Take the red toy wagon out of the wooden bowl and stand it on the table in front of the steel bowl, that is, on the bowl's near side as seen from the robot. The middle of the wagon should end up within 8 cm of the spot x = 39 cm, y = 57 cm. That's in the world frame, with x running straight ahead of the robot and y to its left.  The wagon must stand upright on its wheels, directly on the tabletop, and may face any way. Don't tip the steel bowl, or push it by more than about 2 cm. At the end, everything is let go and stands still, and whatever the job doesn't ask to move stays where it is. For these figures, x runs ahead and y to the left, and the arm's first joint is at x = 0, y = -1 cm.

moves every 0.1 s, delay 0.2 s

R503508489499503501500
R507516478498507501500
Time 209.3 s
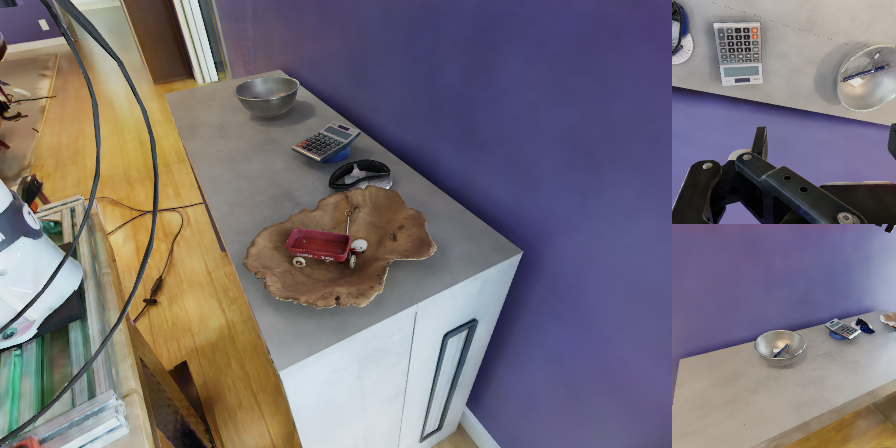C540 R459503445506595530428483567088e379428333

R512529460497513502500
R516538446497517503500
R519545433496520502500
R519548426495522502500
R519549423495523502500
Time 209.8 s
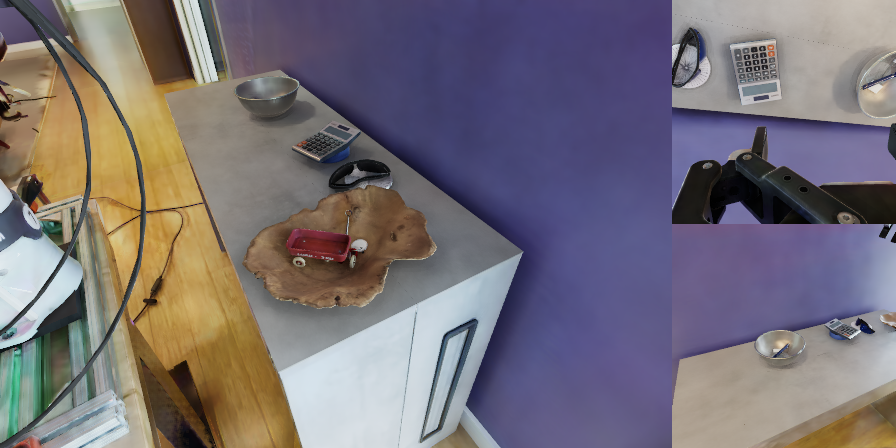C540 R463512436504596527437482575088e379428332

R518549423495524502500
R518548423495524502500
R518549424494524502500
R518549425494524502500
R518550427494524502500
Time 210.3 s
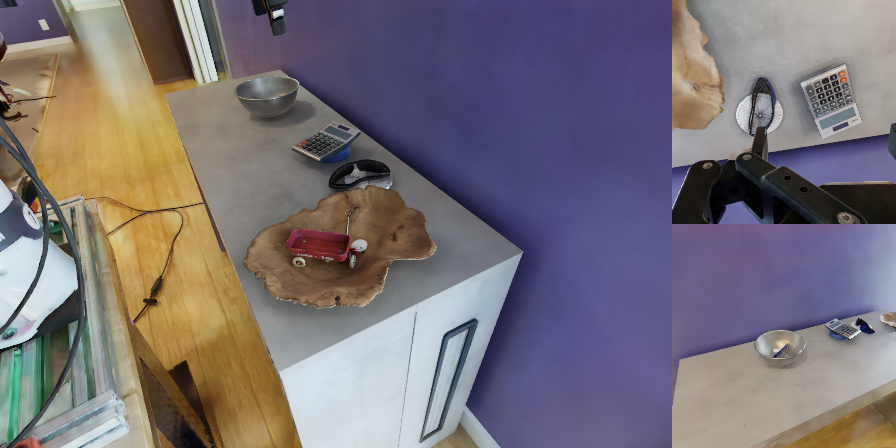C540 R471533408505598519462485591088e377428330

R519553429494524502500
R520556430494523503500
R521559432494523504500
R521562434494523504500
R520562441494522504500
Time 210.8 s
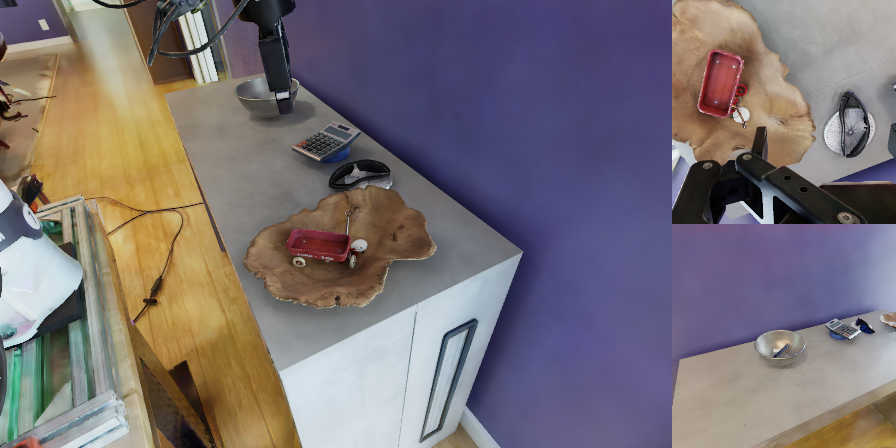C540 R477552381505599511491490599088e381428332

R519562447494521504500
R516557459494518503500
R514552468495516503500
R512542480496512502500
R511534488497510501500
